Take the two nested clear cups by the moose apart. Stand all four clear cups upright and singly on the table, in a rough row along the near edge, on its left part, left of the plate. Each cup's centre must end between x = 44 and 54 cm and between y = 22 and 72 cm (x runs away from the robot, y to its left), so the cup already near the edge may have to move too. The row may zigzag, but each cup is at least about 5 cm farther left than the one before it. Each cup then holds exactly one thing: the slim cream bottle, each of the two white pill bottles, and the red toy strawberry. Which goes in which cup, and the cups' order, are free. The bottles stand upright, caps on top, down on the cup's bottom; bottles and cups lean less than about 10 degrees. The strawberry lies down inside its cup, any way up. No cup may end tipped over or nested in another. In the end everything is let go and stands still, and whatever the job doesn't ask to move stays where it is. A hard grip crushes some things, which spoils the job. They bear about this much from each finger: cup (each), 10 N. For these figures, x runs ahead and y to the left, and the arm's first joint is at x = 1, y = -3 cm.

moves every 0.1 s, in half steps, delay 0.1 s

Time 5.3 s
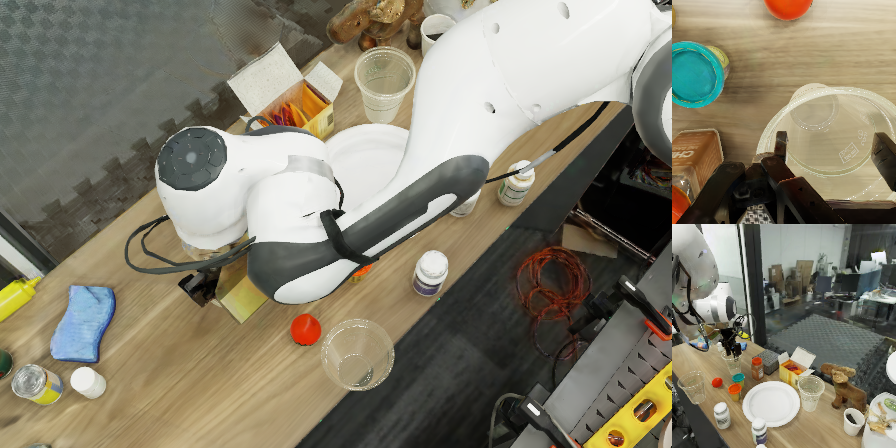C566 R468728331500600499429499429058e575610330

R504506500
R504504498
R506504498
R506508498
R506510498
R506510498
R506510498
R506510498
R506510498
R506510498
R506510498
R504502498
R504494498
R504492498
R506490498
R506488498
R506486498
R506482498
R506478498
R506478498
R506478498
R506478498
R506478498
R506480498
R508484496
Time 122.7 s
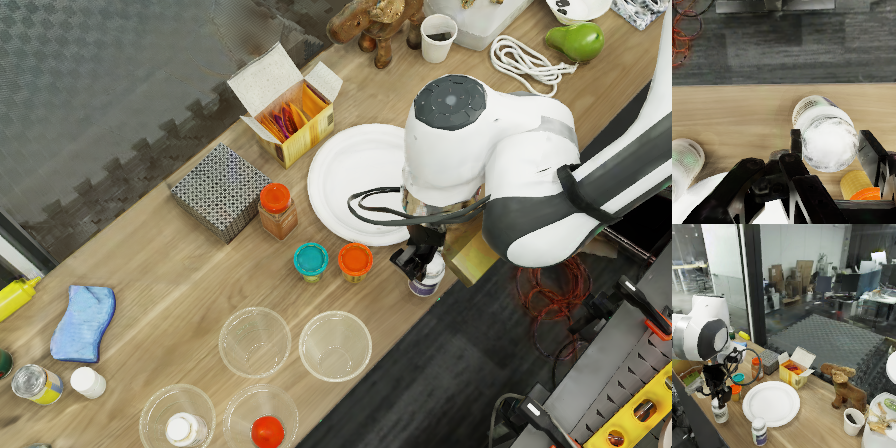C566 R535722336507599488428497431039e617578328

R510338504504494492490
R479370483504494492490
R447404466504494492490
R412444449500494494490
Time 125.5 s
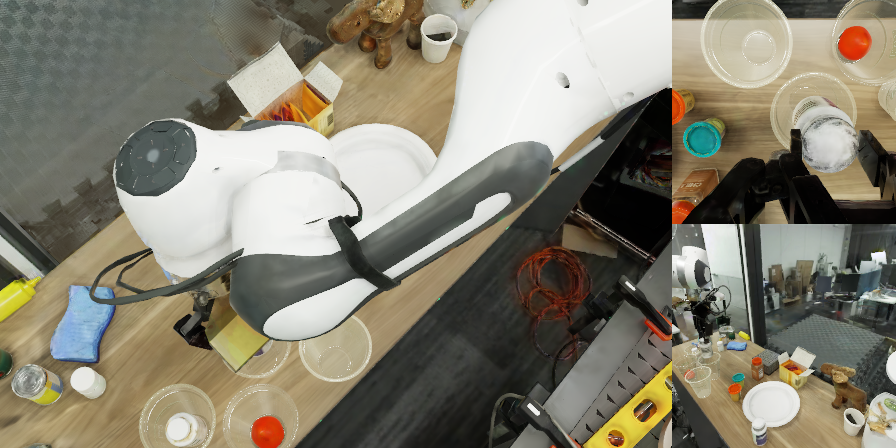C566 R477699307510599490429500430039e582589321

hold
hold
hold
R496522500
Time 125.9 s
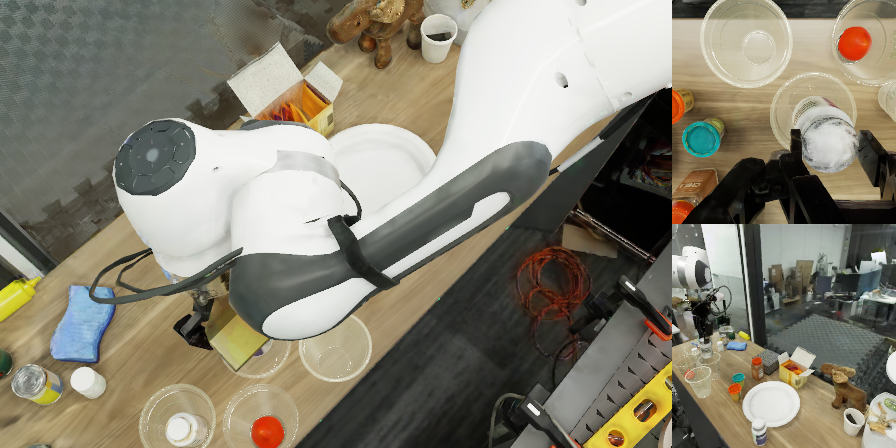C566 R477699307510599490429500429039e582590321

R490548500
R490572500
R488586500
R486592498
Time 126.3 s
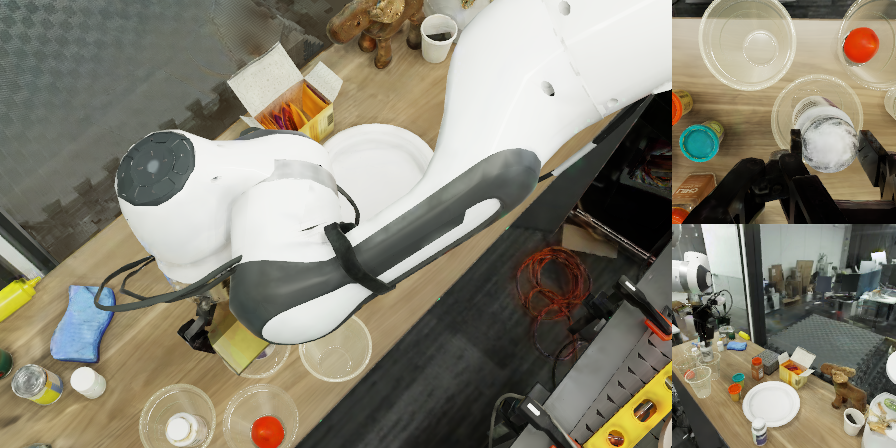C566 R477705307512599490430501428039e580592322

R486590500
R486582500500504506490
R488572500500504506490
R488554498500506506490
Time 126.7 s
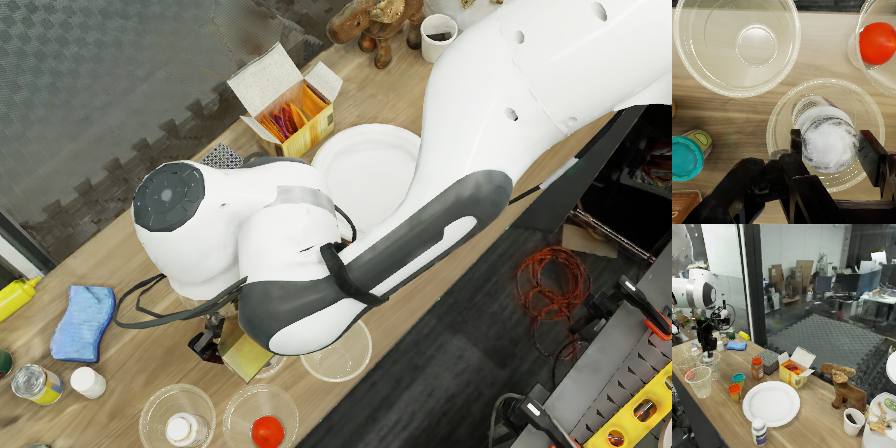C566 R477718307512599489431501427039e576598324

R490540498502506504490
R490526500502506504490
R490518500502506504490
R488512500502506506490
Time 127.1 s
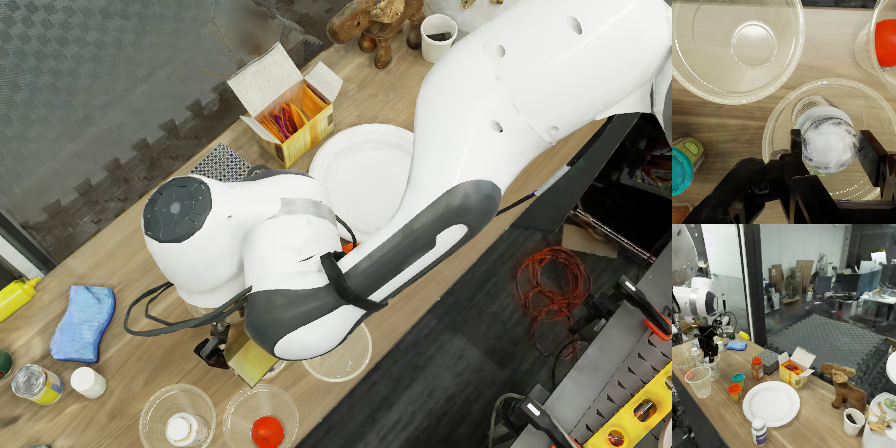C566 R478724307512599489432500427039e575602325

R488512500502508506490
R490510500502508506490
R490508498502506504490
R490508498502506504490
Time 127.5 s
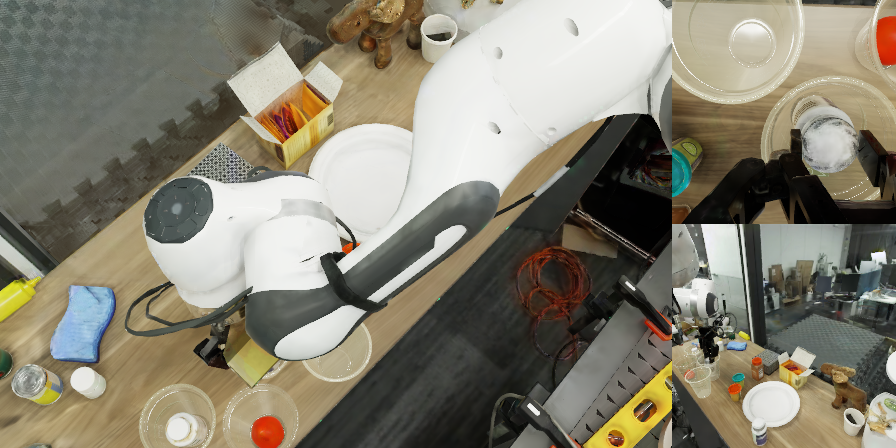C566 R477724307512599489431500427039e575602325

R490506498502506504490
R492506500502506504490
R492506500502504504490
R496504500
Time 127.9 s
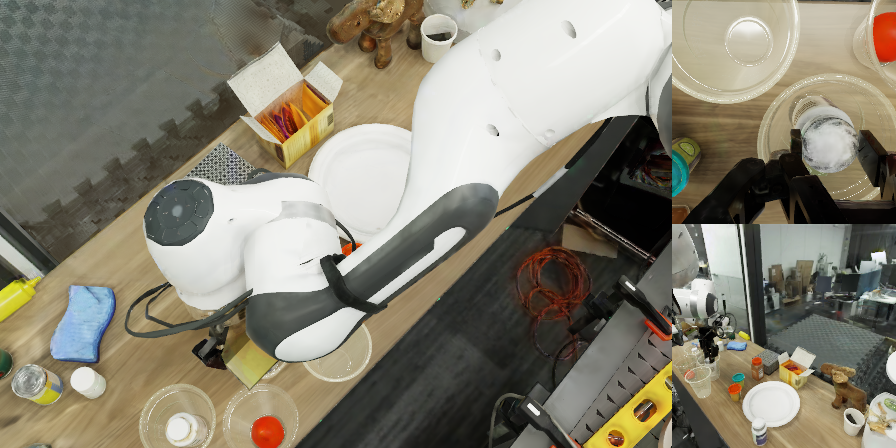C566 R477725307511599489430500428039e574602325

hold
hold
hold
hold
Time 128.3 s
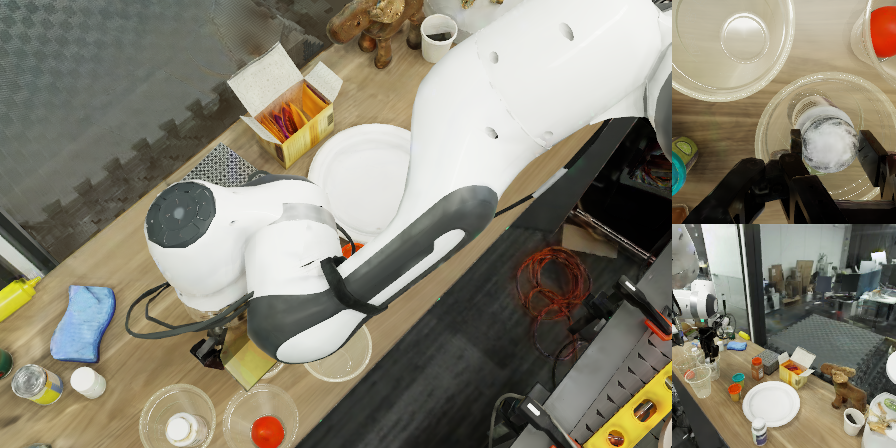C566 R476726307510599490430499429039e574603325

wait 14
R500502502
R500506500
R500510500
R498514498
R496514498
R496516496
R494514496
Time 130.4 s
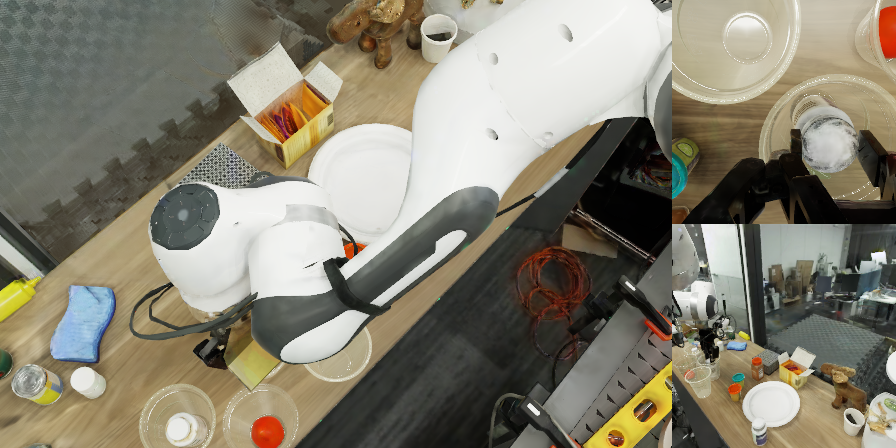C566 R477727308510599490430500429039e574603325

R494514494
R494514494
R494512492
R494512492498502500514
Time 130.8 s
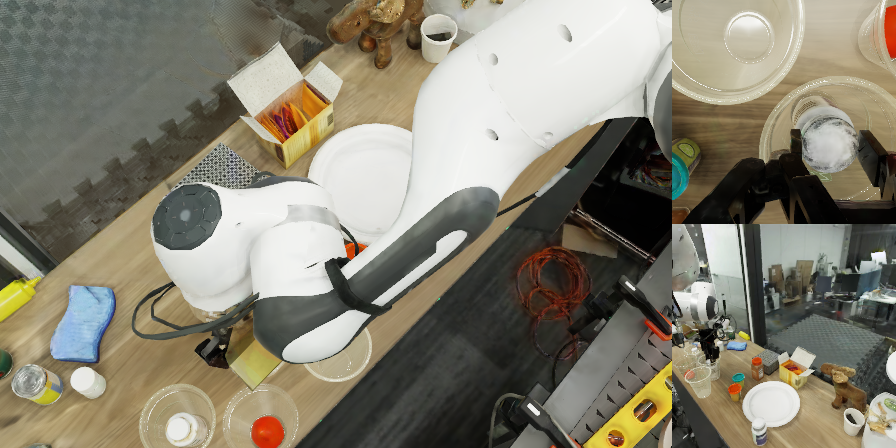C566 R477727308510599490430500429039e574603325

R494510492498502500509
R492510492498502500509
R494510494
R494508496
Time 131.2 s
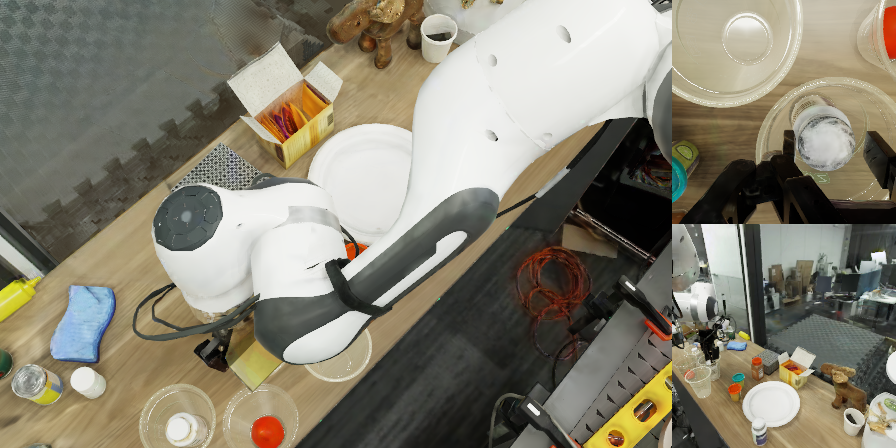C566 R477728308510599490430500429048e574603325

R494506498
R492502502
R492500502
R494500502
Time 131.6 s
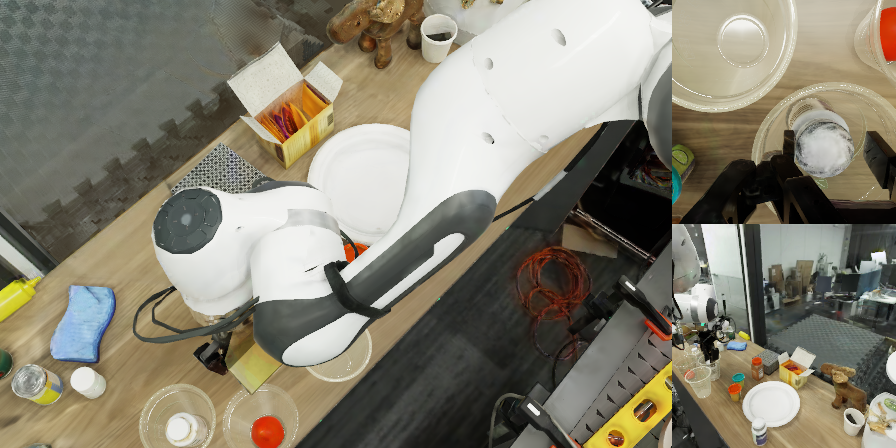C566 R476729307509599489429499429048e574604325

hold
hold
hold
hold
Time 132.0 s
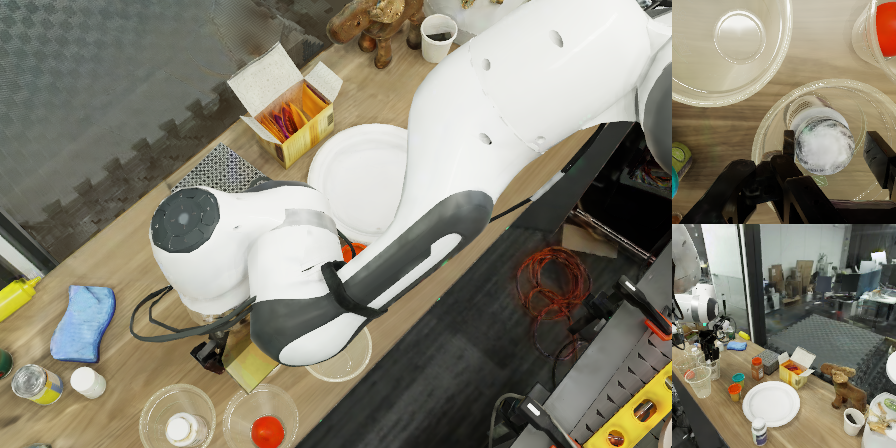C566 R476729307509599489429499429048e573604325

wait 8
R502464500
R502430500
R522400515
R545380531
R586396557
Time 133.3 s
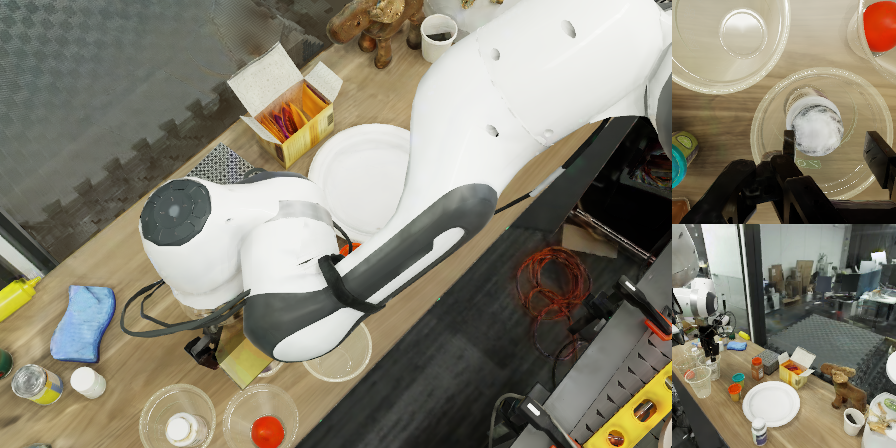C566 R475724308509599490429500429048e574603325

R620420574
R645448583498496498514
R655466583496496498514
R653476579496496500512
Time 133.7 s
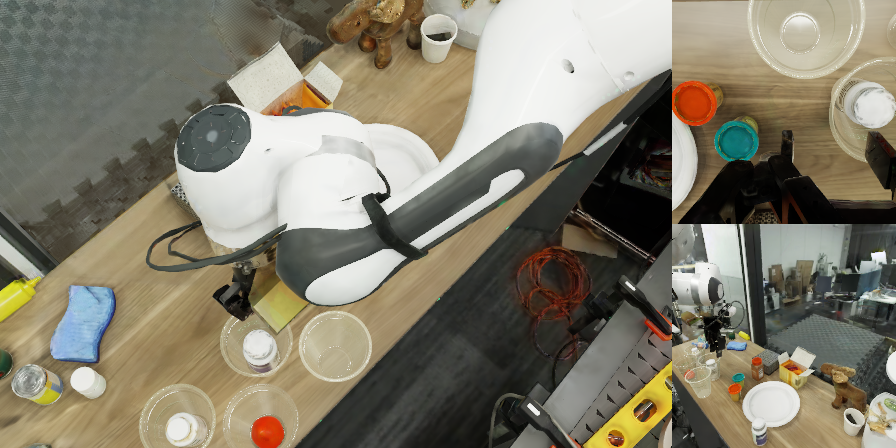C566 R487711322510599491428501430054e588591328

R646482575
R642486574
R638488572
R636488572
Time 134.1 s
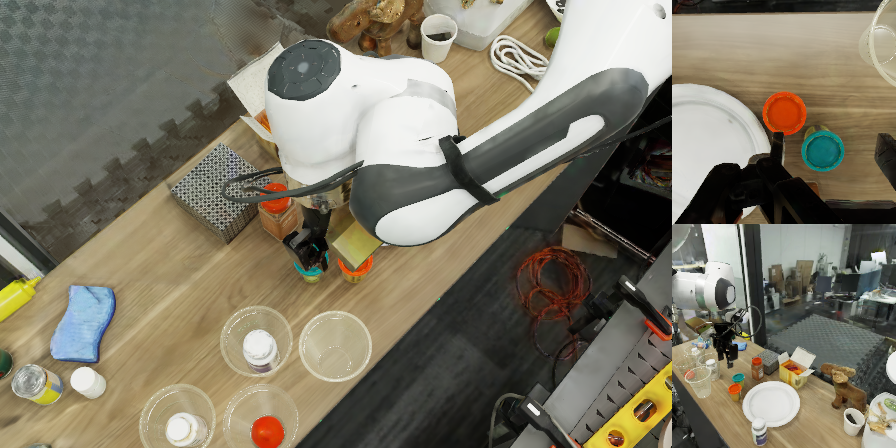C566 R507709337511599491428501430062e603584330

R634488572
R634492572
R632494572
R630504570
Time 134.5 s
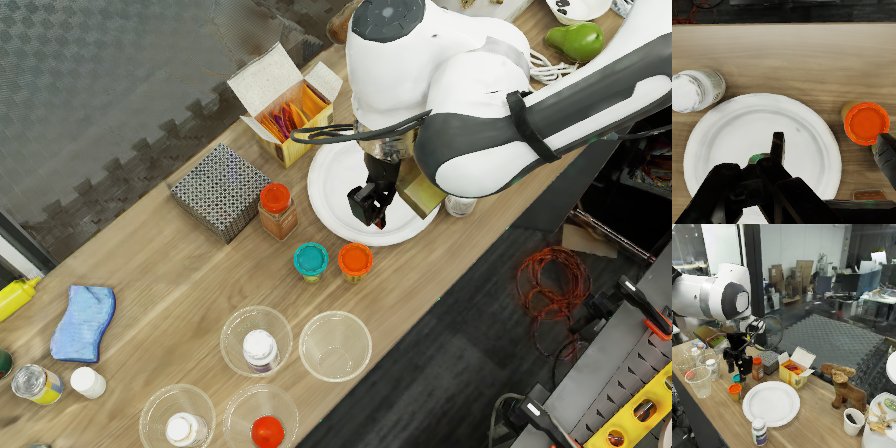C566 R526709352511599490429501430062e615580330

R626512568
R620524566
R614534566
R579528544500496504500
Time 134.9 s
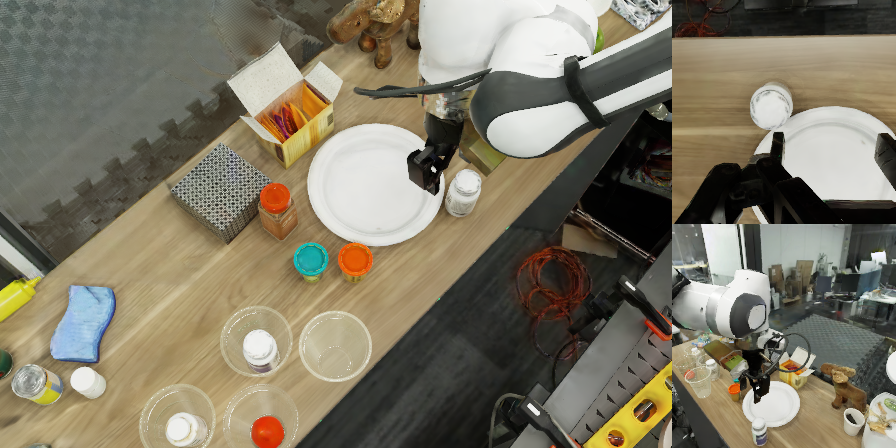C566 R545712366511599489428500431062e624578329

R547516519502494504500
R516508499502494504500
R504504492502494504500
R504502492500496504500
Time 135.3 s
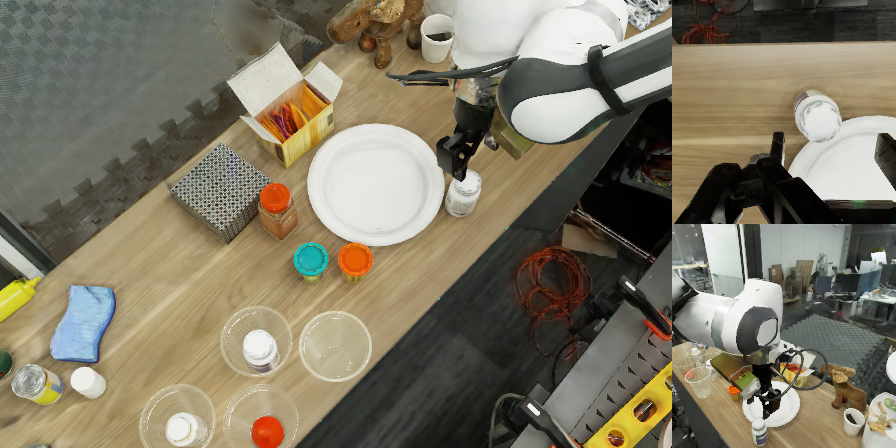C566 R553715371511599489428501430062e628578330

R504502492500496504500
R504502492500496504500
R504502492500496504500
R504502492500496504500
R504502492500496504500
R504502492
R506500496
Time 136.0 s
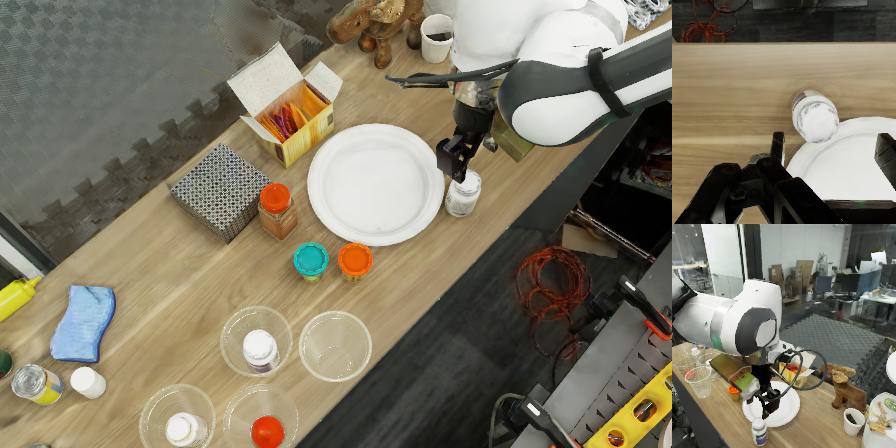C566 R552715370511599489429500430062e628578330

R506498498
R506496500
R504494500
R500494500
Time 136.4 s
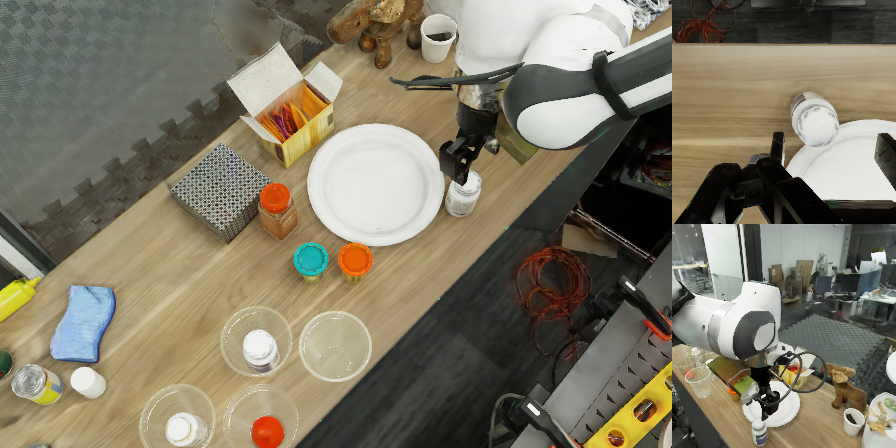C566 R553716370510599489430499429062e628578329

R498496498
R498498498
R496500496
R496500496
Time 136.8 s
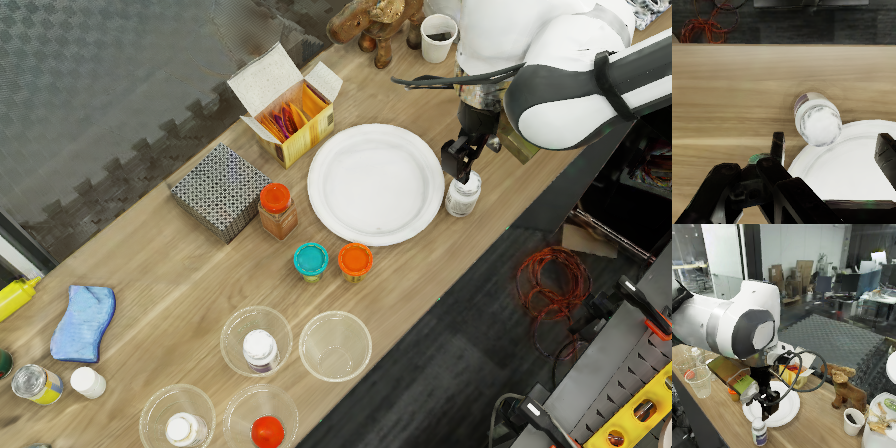C566 R554715370510599490430500429062e628577329

R496500498
R496500498
R496500498
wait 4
R494530502
R490558504
R490576504
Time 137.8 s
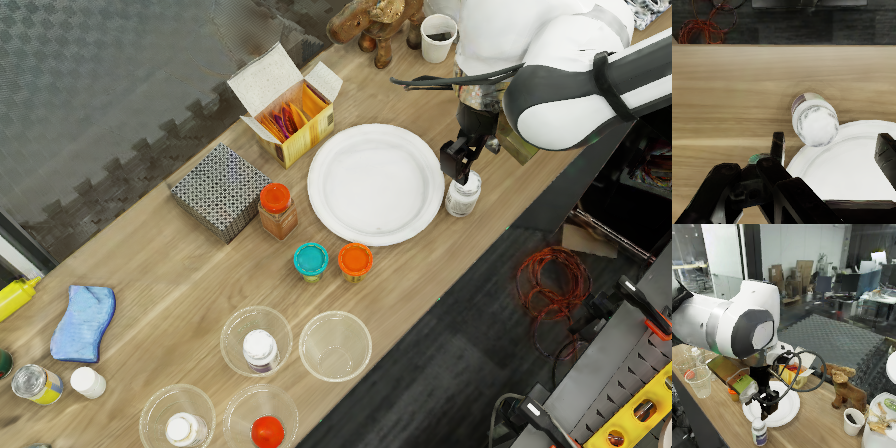C566 R553716370510599489430499429062e628578329

R492584506
R492572510
R492558512
R492542514
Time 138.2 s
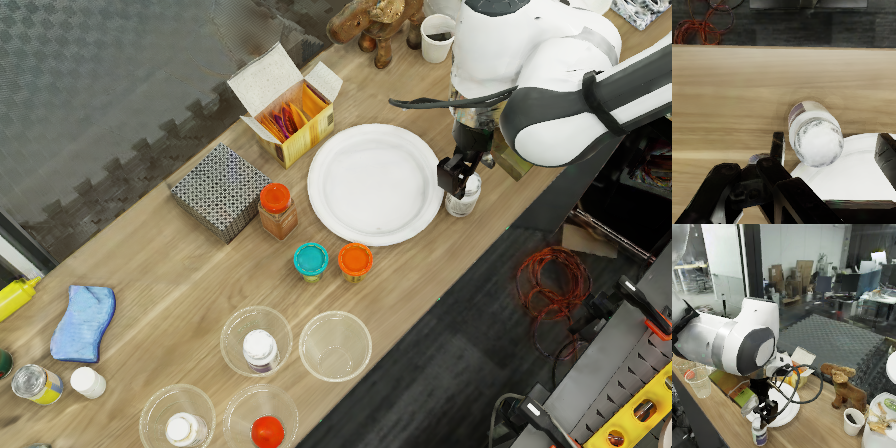C566 R553725368510599488430498428062e626582333

R494532514
R494526512
R494524512
R494520512
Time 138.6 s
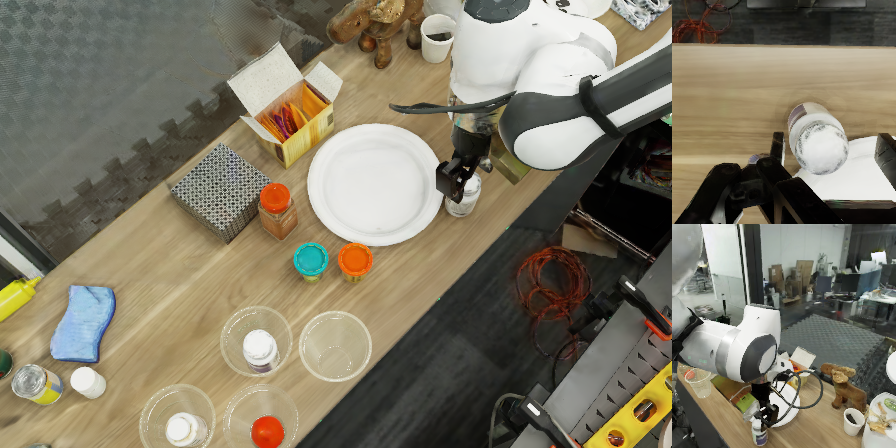C566 R553727369509599488430498428062e626584335

R494520512
R494518512
R496518512
R496516508
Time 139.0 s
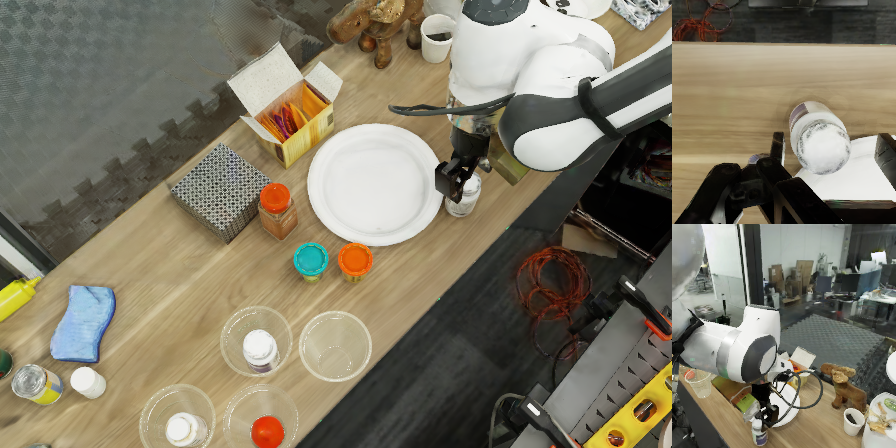C566 R553728369510599489430499429062e626585336

R496512506
R496506504
hold
hold
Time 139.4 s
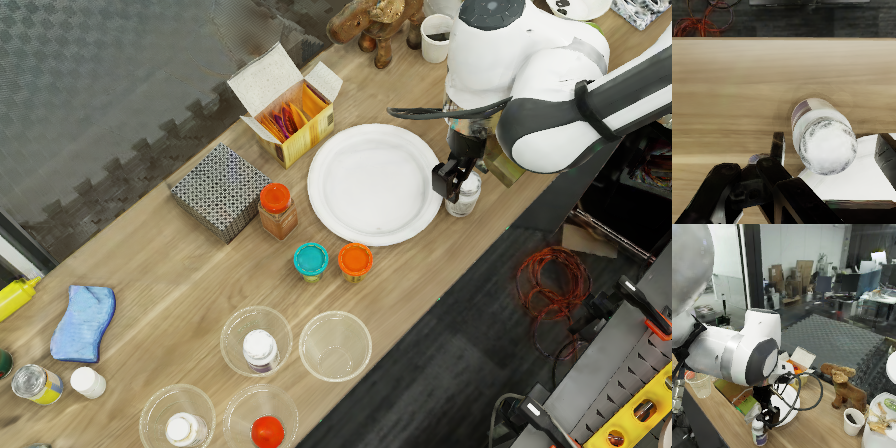C566 R552730370510599489429499429062e625587337

hold
R502496498
R504496498
R504496498
R504496498
R504496498
R504496498
R504496498
R504496498
R504496498
R504496498
R504498498
R502498498
hold
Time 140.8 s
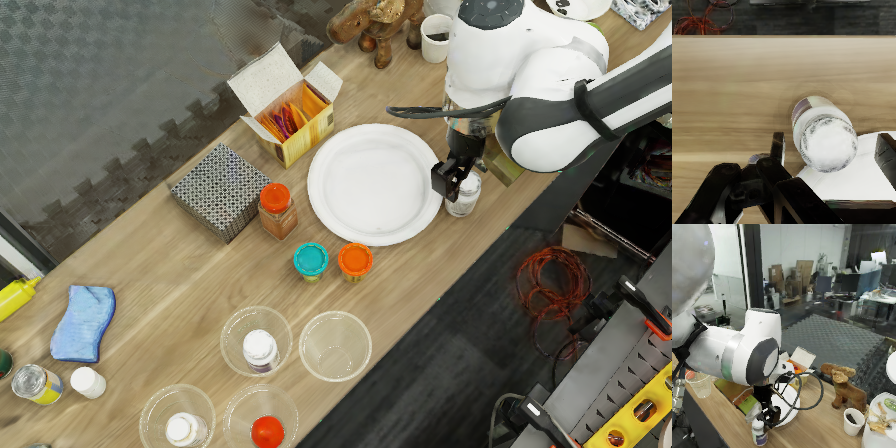C566 R552730370510599489429499429062e625587337

hold
hold
R500500498500500500460
R500500500500500500460
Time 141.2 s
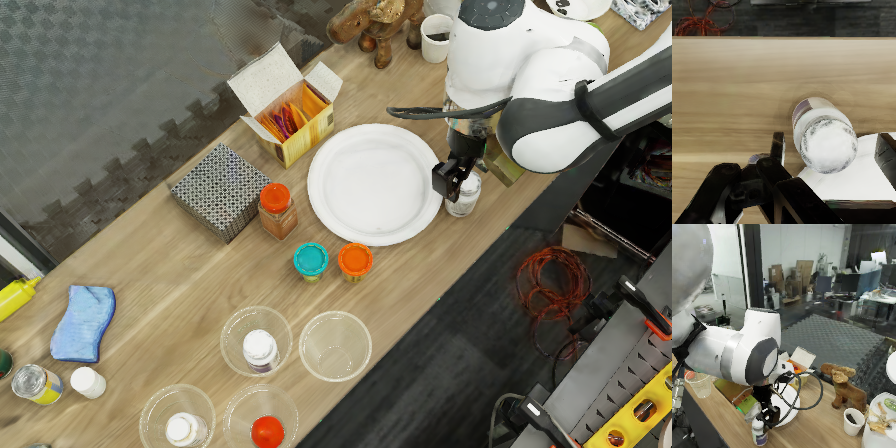C566 R553730370510599490430500429061e625587337

R500500500500500500460
R500500500500500500460
R500500500500500500460
R500500500500500500461
